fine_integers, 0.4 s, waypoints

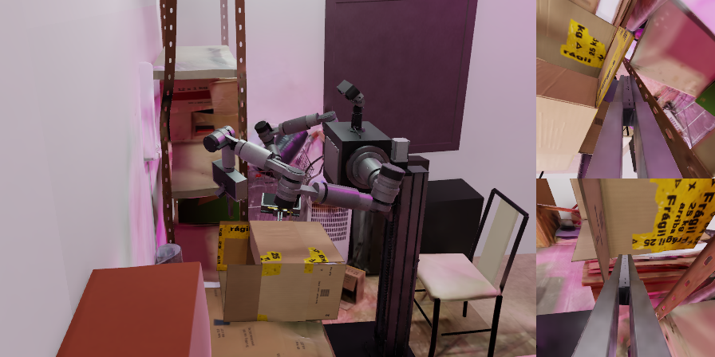R 292 24 180, 18 92 -36, 98 -15 10, 0. L 483 174 325, -2 -21 -98, 48 -86 18, 0. Camera 527 1773 1033, -10 -93 -34, -99 11 0
29205,2431,17983,-15816,-14545,-11870,0,48269,17431,32525,28488,7176,-1022,0

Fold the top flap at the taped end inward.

29224,2394,17956,-15814,-14542,-11885,0,48394,16793,32681,28473,7160,-991,0
